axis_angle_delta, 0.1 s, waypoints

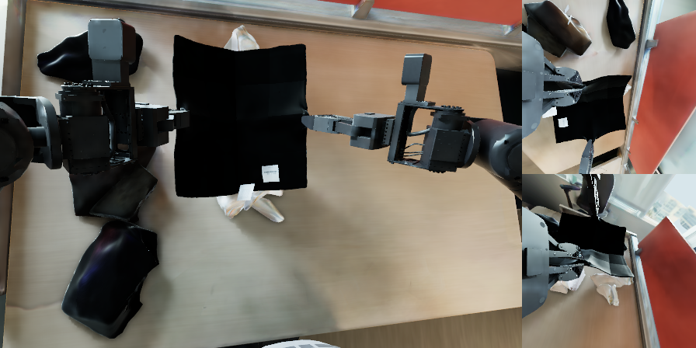R 510 -62 312, 37 55 -75, 24 -84 -49, 9. L 509 189 313, 38 -44 -81, -19 -90 40, 9. Camera 306 194 919, 15 -24 -96, -4 -97 24

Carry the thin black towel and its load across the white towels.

right position: -1.0 -2.5 -0.2; rotation: 0.30 -0.43 0.85 0.3; gripper: 0.0
left position: -1.0 -2.5 -0.2; rotation: -0.51 0.76 -0.41 0.3; gripper: 0.0
